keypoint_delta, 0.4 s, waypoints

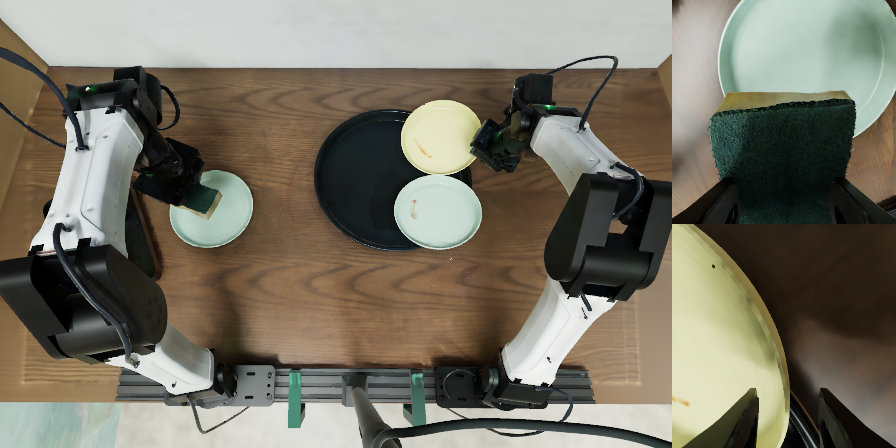R 320 730 415, -10 94 31, 83 26 -50, 29. L -273 619 274, 1 100 -2, 39 1 92, 42. Camera 787, 0 95 32, 100 0 0

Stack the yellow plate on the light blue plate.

R497507501496500500504502495 L500500500496500490504500510
